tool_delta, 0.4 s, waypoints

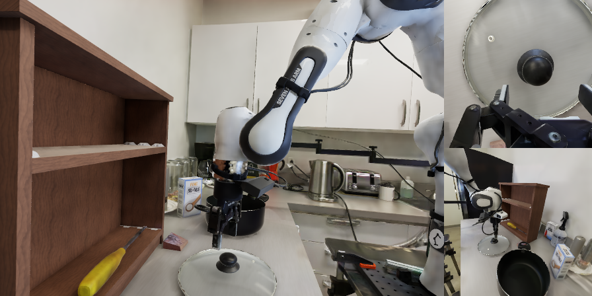R 21 264 541, 0 100 -1, -46 -1 -89, 87. Camera 354, 0 4 100, 100 -5 0

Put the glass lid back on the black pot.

R511499535501499505499
